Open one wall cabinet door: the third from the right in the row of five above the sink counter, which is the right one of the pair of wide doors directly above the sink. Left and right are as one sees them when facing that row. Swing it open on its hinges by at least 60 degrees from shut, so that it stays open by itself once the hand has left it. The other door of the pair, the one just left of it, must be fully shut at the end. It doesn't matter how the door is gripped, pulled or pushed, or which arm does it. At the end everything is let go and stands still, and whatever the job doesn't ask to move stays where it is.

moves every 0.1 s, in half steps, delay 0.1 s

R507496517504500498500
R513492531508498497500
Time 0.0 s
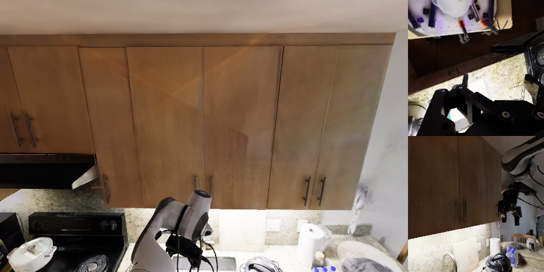C517 R473690409472596493408476532088e454629302

R526482566519496492500
R536472593527494488500
R550462625533492485500
R558454643538490481500
R565452654540490479500
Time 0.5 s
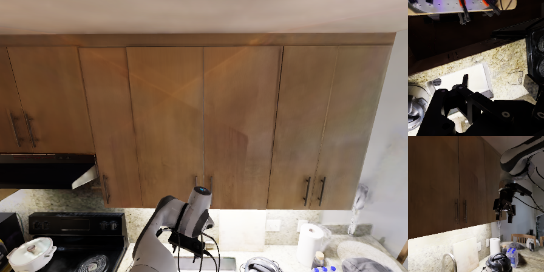C517 R478686425478597510406477526088e455627305

R569452660540490479500
R569452660540488479500
R571452661540488479500
R571452661540488479500
R570452663540490479500
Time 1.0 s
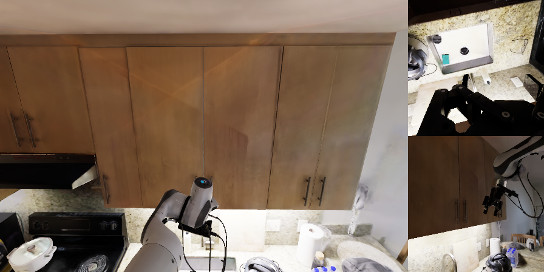C517 R489678453489593535403483516088e459622315

R568452664540490479500
R566450664542488479500
R564450666542488481500
R566450666542488481500
R561454654538490483500
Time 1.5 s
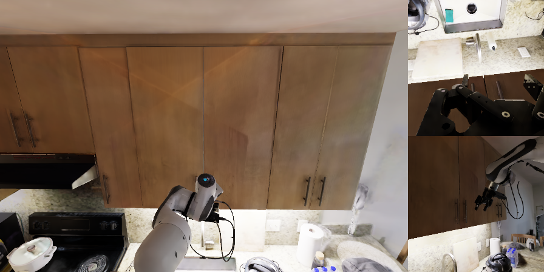C517 R500669480498581559401492507088e463618329

R556458643536492483500
R544464614527494486500
R536470591521494488500
R525476560515496491500
R517480538510496495500
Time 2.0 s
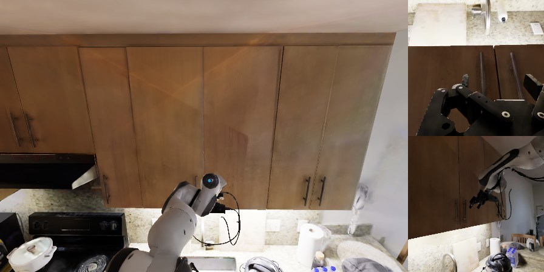C517 R507665499502570571400499504088e466617342

R510484521506498497500
R507484515
R507486513
R507486511
R505490510
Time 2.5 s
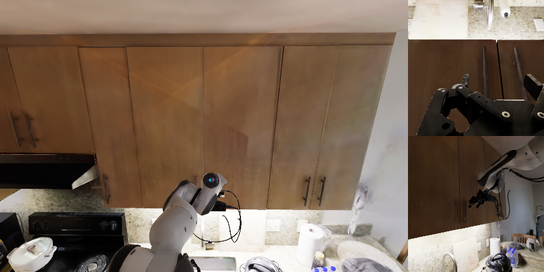C517 R508664501502569572400500503088e466617344

R503496508
R501500506
R502502504
hold
hold
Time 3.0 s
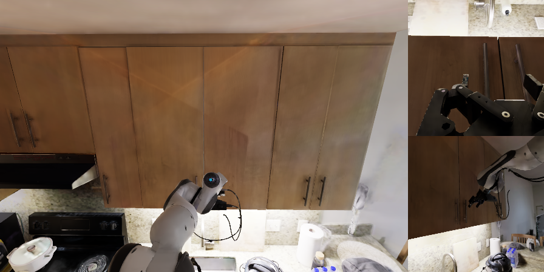C517 R509663502502568573400500503088e466617345

hold
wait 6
R500508518500500500495
R501516536500500500495
R504528569500500500487
R510540595500500500492
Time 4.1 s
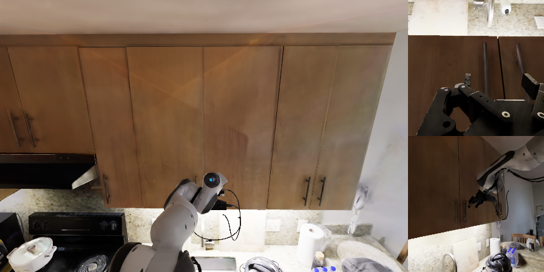C517 R508664504501568573400499502082e466617349

R513544607498500498484
R517544608498500498492
R516534592498500496484
R514522571500502496492
R512512549500502498483
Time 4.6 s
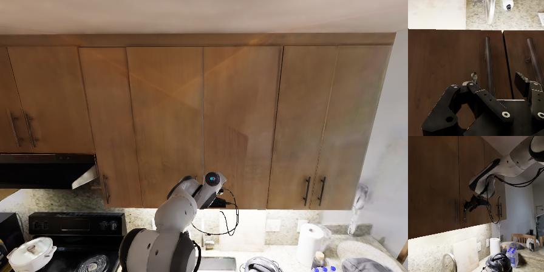C517 R509672520501569573400500502057e466619364

R509504533500502498491
R508498519500500500460
R507498511500500500460
R505498506500500500460
R504500504500500500465
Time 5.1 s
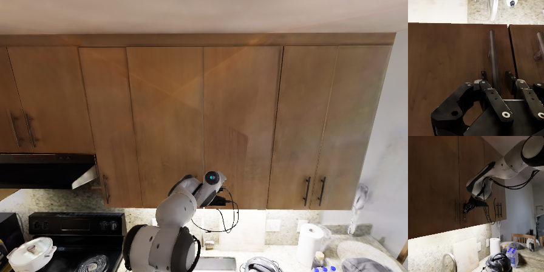C517 R510672524502568573400500502024e465620369

R502502504500500500475
R502502504498500500486
R502502504498500500486
R502502504498500500486
R502502504
R502502504
R502502504
R502502504
R502502504
R502502504
R502502504
R502502504
R502502504
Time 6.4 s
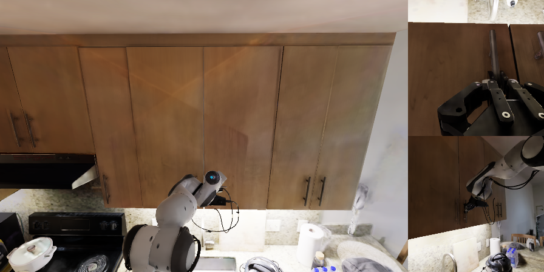C517 R510672524502568573400500502014e465620369

R502502504
R502502504
R502502504
R502502504
R502502504
R502502504
R502502504
R502502504
R503502494500498500490
R501502486
R503502464500492500490
R507502442500488500490
R512502407500480500490
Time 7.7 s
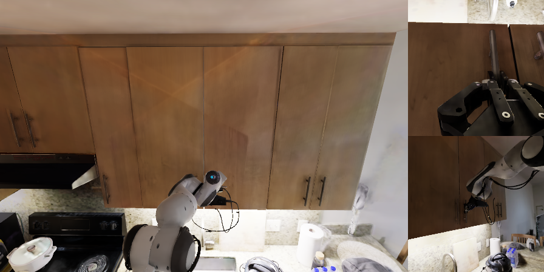C517 R510672523500568573400500500014e466620367

R519502375500476500490
R530502340500472500490
R542502315500470502490
R557502304500470502490
R569502299502472502490
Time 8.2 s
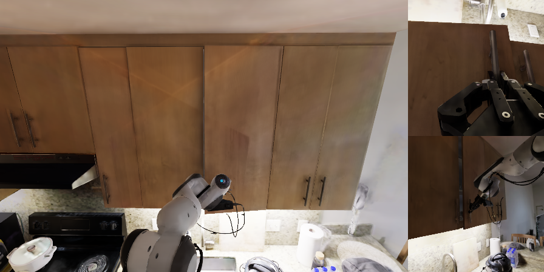C517 R513672507487570571402500482014e468618356

R583502306504472502490
R592502315506474501490
R601502328506476501490
R608502341506476501490
R615502353506478501490
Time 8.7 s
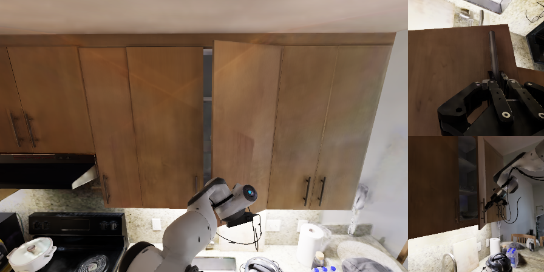C517 R525672478471569566408499461014e472617342

R620502366504476498490
R625502380502476498490
R626502390502474498490
R627502404500472500490
R630502415498470500490
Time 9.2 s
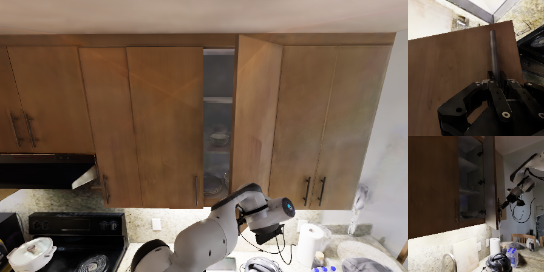C517 R547672457461567563415501447013e477619347

R627502427496470500490
R624502436494472497490
R615502448494476497490
R608502455494482497490
R591504466494488497490
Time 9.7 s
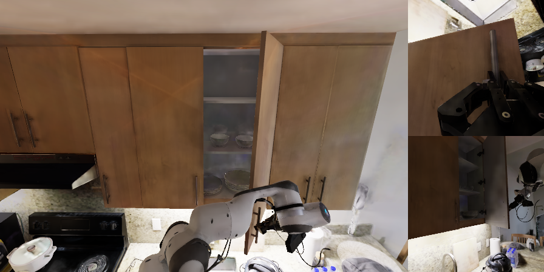C517 R564672447449567555427500432013e485626372

R576504474496494498490
R556504481
R541504487
R531504491
R525504492
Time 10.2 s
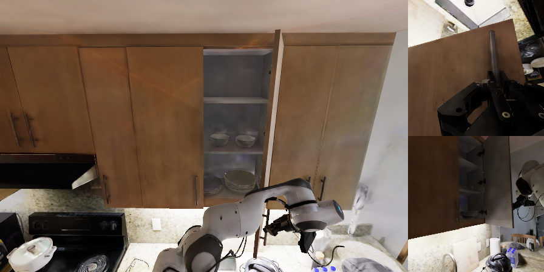C517 R571672444447569550431499428013e495633379

R523504494
R523504494502506500490
R521504494502506500490
R516504495
R512504497
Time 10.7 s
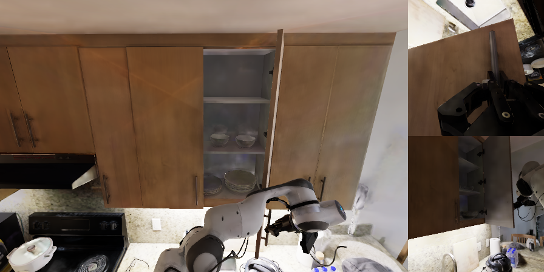C517 R573672444448568551430500429013e496633379

R506504499
R502504498
R500504500
hold
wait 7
R498504500498500500514
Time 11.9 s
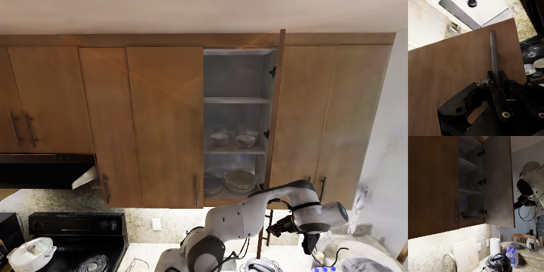C517 R574672443448568552429500429013e497634379

R500504500498500500513
R500504498498500500513
R496500496500500502506
R499490486
R504482478
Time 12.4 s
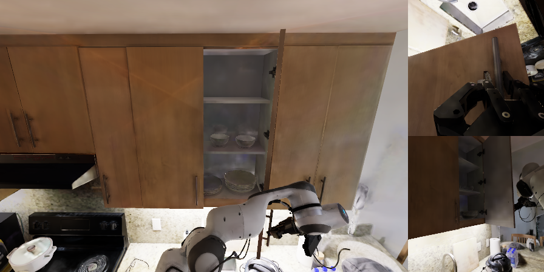C517 R576675443450569552428499431026e498635379

R519478464502496500522
R530476452502496500522
R537476443502494500540
R539476439504492502540
R532478451504490502540
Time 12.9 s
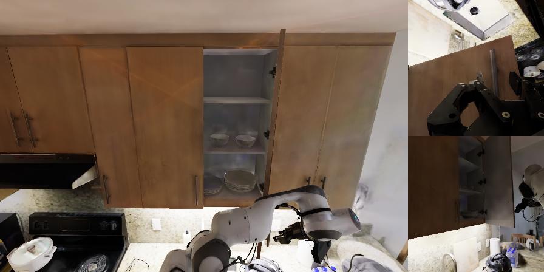C517 R584675435452569553425499434058e503637377

R525480460504488500530
R508480479504486500520
R495478494502486500510
R484476503502486500500
R480474504504488498500
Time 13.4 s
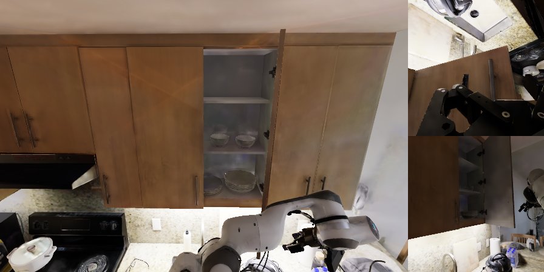C517 R590676429451569553426498433088e510641375

R478472504504490500500
R478472502504490500500
R482476500504492500500
R488482497504494498500
R494490496
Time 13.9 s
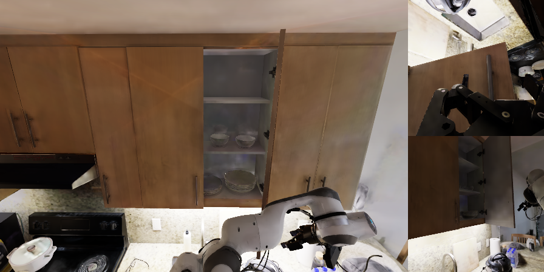C517 R588673430449569551429499430088e511642375

R498496496
hold
hold
hold
hold
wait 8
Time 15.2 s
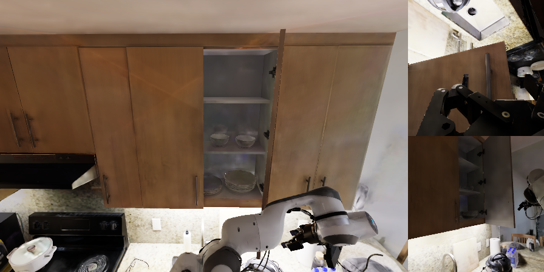C517 R588672429449568552429500429088e511641374

hold
hold
hold
hold
hold
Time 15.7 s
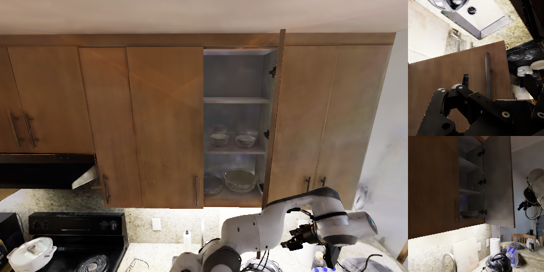C517 R587672429448568552429500429088e511641375

done
